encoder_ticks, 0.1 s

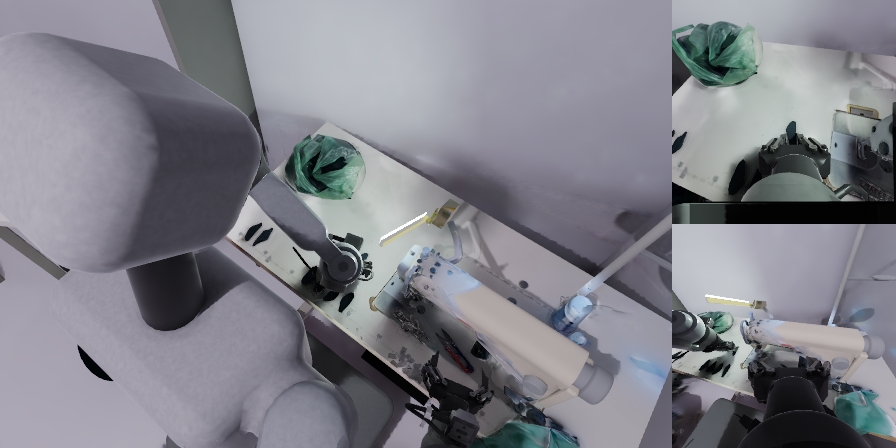R joints 43 -62 -107 138 41 -19 -18, 292 -330 227, 78 23 -58, 26 -96 -2, 89. L joints -5 -75 87 -91 -131 -26 -71, 432 16 11, 48 14 -87, 28 -96 0, 24. Camera -26 -281 1159, 39 32 -86, 62 -79 -2
2543,1337,827,3614,2510,1834,1848,89,1991,1193,3041,1011,563,1758,1236,24

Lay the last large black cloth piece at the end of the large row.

2543,1337,827,3614,2510,1834,1848,89,1972,1207,3039,977,562,1759,1222,18
